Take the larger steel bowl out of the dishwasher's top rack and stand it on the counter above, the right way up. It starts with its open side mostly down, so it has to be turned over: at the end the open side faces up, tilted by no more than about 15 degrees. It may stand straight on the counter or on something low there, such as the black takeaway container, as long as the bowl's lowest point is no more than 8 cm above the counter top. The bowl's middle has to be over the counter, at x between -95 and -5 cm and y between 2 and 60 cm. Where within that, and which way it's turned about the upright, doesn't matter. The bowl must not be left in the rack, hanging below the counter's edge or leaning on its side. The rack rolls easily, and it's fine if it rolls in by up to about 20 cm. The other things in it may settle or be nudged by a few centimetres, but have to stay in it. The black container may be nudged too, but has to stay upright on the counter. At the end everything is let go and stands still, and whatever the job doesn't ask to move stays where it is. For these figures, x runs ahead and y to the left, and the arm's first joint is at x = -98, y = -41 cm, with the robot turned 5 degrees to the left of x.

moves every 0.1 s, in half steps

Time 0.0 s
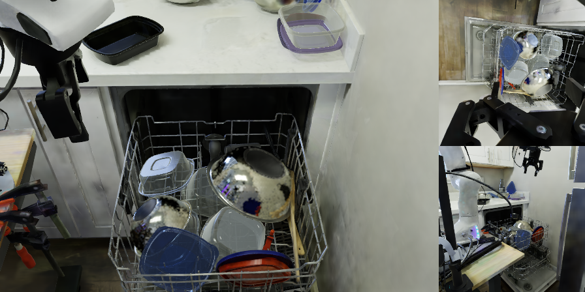C543 R457581352500596526482474595088e342510366

R505518514495496496500
R509536528488490494500
R516566551478482487500
R518588567470476483500
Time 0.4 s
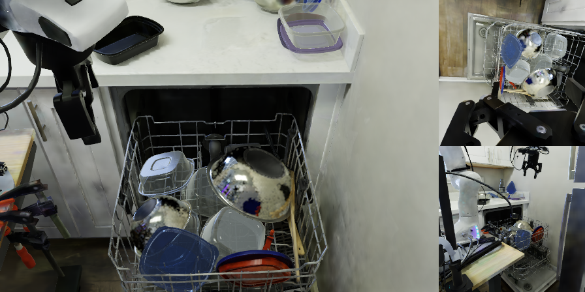C543 R460587356501598521477480595088e342510367

R518610587461470479500
R515622599457468477500
R513628606455466474500
R512628609455464474500
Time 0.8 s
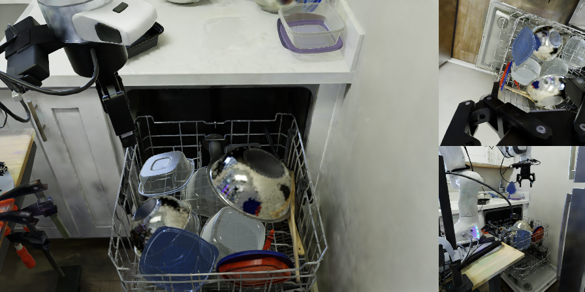C543 R465605371510600501460503592088e342509370

R513628606458464474500
R517628605459464476500
R521632604460462477500
R528636607463462478500
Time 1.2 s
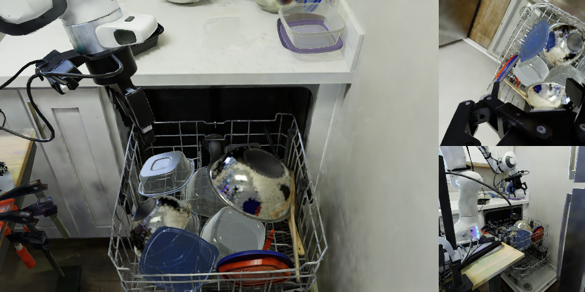C543 R466624388524596483444528578088e348509375

R532638609464460479500
R535640609467462480500
R538640609471460482500
R543640613474460482500
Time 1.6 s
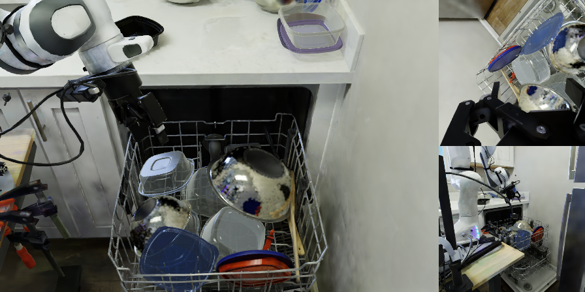C543 R468643403539588472433548557088e365511382

R554640617476460481500
R559642621477460480500
R562644621476458478500
R563646626477456477500
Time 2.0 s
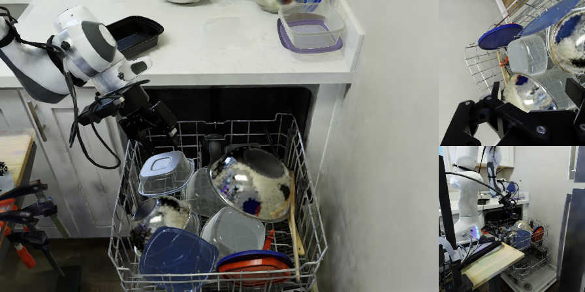C543 R472663419553580472428560534088e387520389

R564648624481454474500
R566650623484452472500
R567648615484452469500
R569646608487450467500
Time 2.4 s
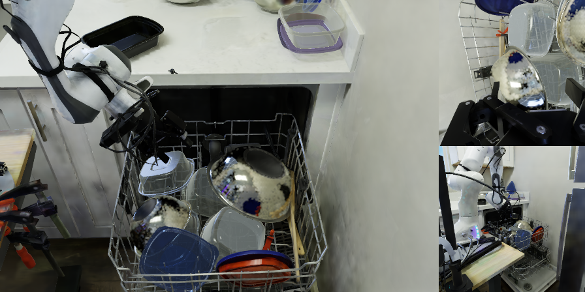C543 R478683435569569480431572508088e404535400

R566632590490454470500
R564620577493458470500
R559596558495466474500
R555576546496470475500
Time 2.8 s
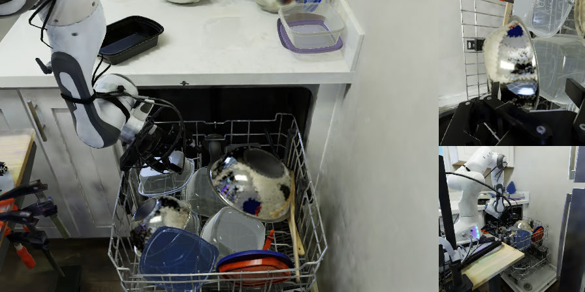C543 R485700445580559493440580491088e414552408

R547554535499476478500
R539538528500480483500
R529520521500488487500
R522508516501492492500
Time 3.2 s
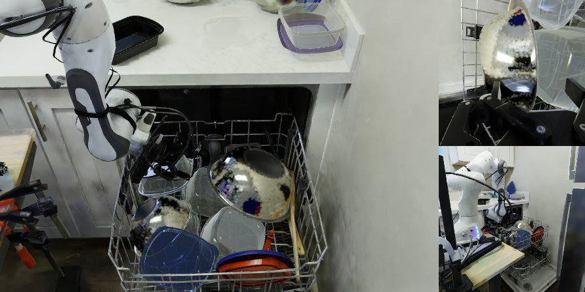C543 R488706447584554499447583485088e417560411

R518500514502496493500
R514498512504496495500
R513498510504498495500
R512498509504498495500
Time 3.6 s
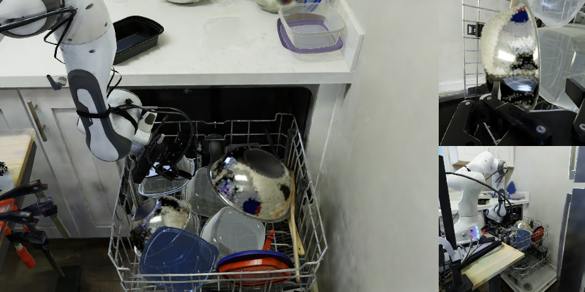C543 R489706448585553500448584485088e417561411

R508500507
R505502506
R502502503
hold
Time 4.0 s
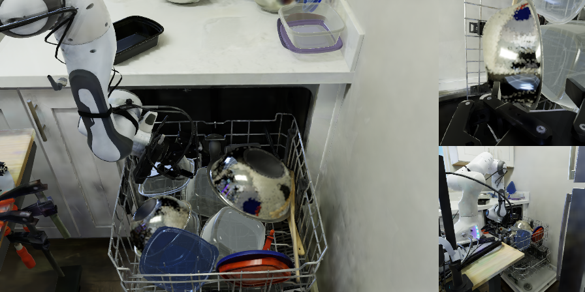C543 R490706449586552501449585485088e416561412

hold
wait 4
R509504498
R519508498498500501500
R537520499
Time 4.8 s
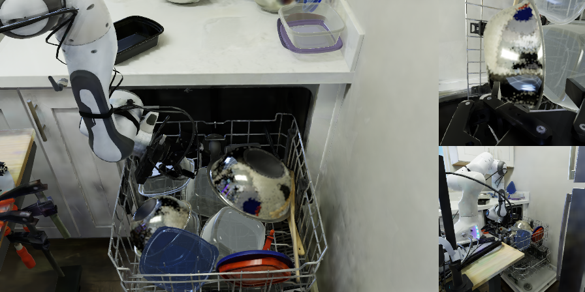C543 R492706449586551501450585485088e417562412

R553532500
R560538502
R562540503498500507500
R564528504498498507500
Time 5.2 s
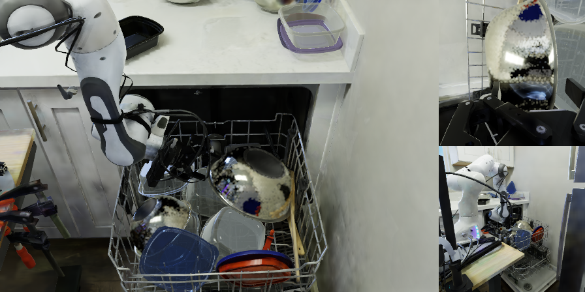C543 R500708449587549501451586486088e418567412

R562518506498498507500
R561492504499498508500
R560468502503498510500
R567438502509498508500
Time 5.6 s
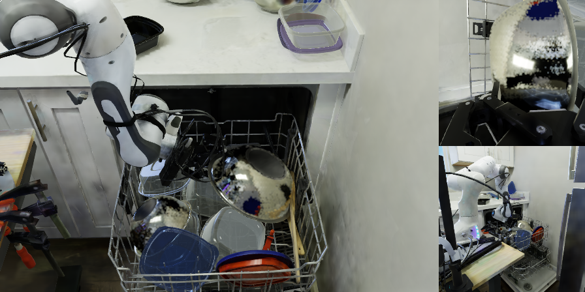C543 R508707450586551502450586488088e420569410

R576410500511498504500
R570398497513498498493
R560396497514498492493
R547404499514498485480
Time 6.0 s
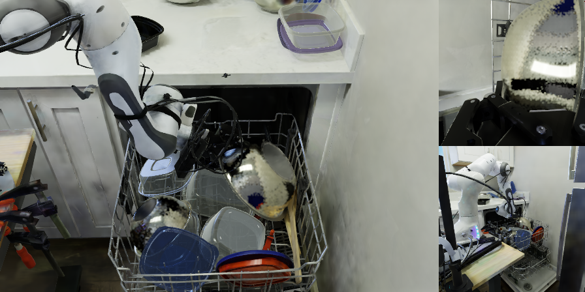C543 R519696450588548505453588492080e421565406

R538416501514498482486
R530426500510498477472
R528432497508500471482
R522442493505500471468
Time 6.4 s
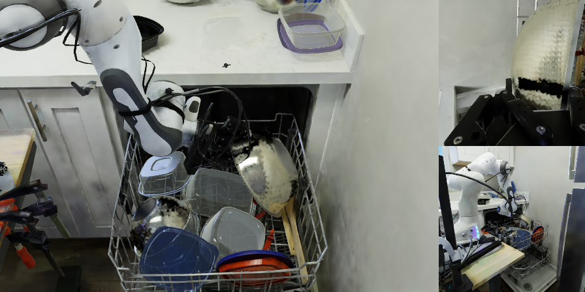C543 R526687450593536508464593496053e420563406

R521450494504500472477e489492516
R516458498503500475469e488498524
R514466499503500478479
R505466496502500483466
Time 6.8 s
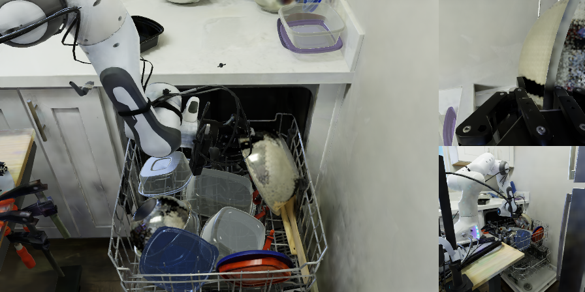C543 R529681450597523508477597498023e419563408

R500464490500500487473
R493450475500500497482e478454507
R491430462500500503489e468428497
R492394446498500507489
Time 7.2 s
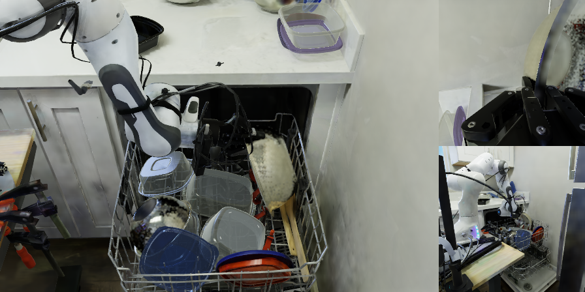C543 R530677449598520509480598499012e418561409

R488364434497500512489
R485344424498500517490
R480338417497500520490
R470354420495500524490
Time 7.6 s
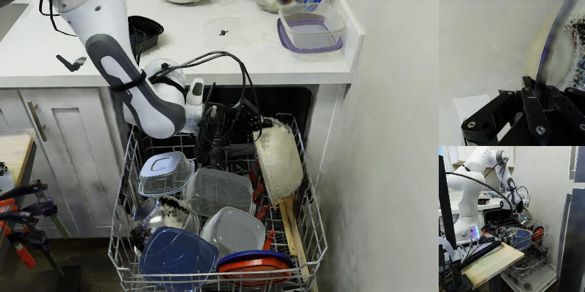C543 R533660441596526509474597499012e412547404

R463370425495500524490
R461394445496500521490
R460416460494498519490
R466444475494498512490
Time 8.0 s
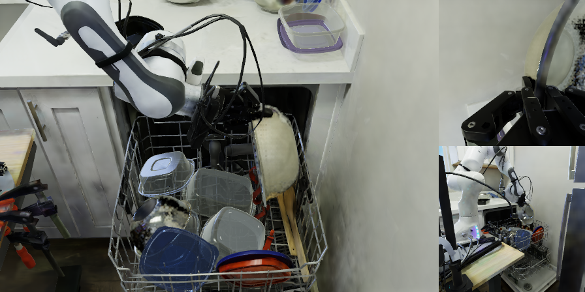C543 R530646434593535509465594499012e405535398

R472464483495498506490
R479476486
R483482488
R487480490
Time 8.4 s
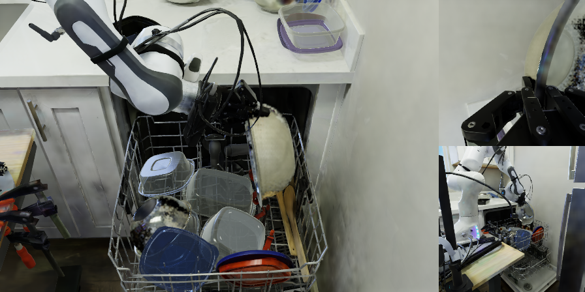C543 R528646433592537509463593498012e404533397

R488476491
R491476492
R491480492
R494488495
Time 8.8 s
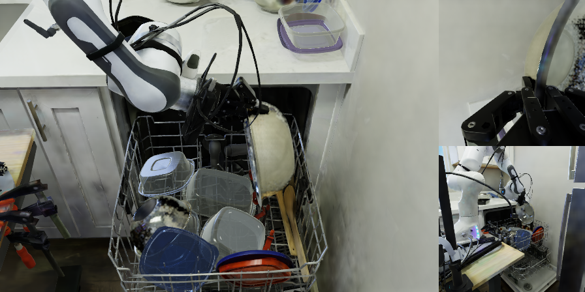C543 R528643432592537509463593496012e402532396

R494496499
R497504502
R501506504
R502506503
